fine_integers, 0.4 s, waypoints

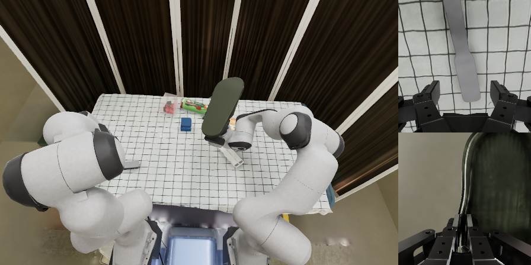R 422 -46 409, -12 34 93, -39 -88 27, 6. L 327 389 118, 0 -16 -99, 100 -2 0, 60. Camera -139 -12 1109, 55 1 -84, 6 -100 3
42171,-4633,40866,-2671,4421,27139,644,32684,38885,11756,21576,21130,-1730,5974

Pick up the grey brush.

42468,-5575,41936,-1752,3417,27886,3,32741,38851,10981,20219,22321,-1695,5978
